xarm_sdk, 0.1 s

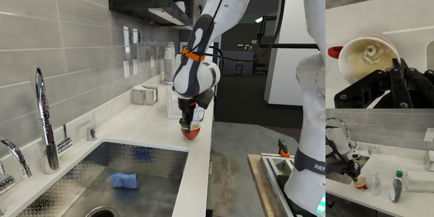R 378 -288 60, -3 -17 -99, 18 97 -17, 6. Camera 287 548 427, 23 -93 -30, -97 -24 0
arm.set_servo_cartesian([378.4, -287.9, 59.6, -170.1, 0.1, 169.4])
arm.set_gripper_position(60)

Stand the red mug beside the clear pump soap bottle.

arm.set_servo_cartesian([378.3, -287.9, 59.5, -170.1, 0.0, 169.4])
arm.set_gripper_position(446)
